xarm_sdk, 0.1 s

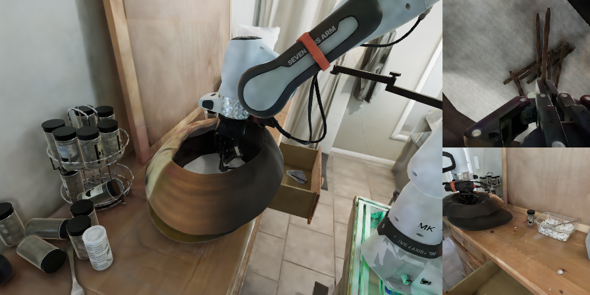R 485 71 364, 5 5 -100, -81 59 -1, 5. Camera 240 594 789, 37 -76 -53, -88 -48 6
arm.set_servo_cartesian([485.0, 70.6, 363.5, -179.3, 4.1, -125.9])
arm.set_gripper_position(47)

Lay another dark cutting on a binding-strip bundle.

arm.set_servo_cartesian([478.4, 82.8, 421.1, -179.8, 4.0, -124.4])
arm.set_gripper_position(0)
